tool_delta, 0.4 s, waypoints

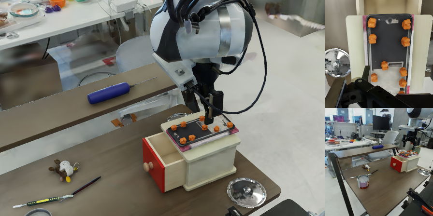R 90 563 720, -2 100 2, -45 -2 89, 89. Camera 732, 0 60 80, 100 0 0

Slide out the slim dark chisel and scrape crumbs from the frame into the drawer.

R563502491503499493500
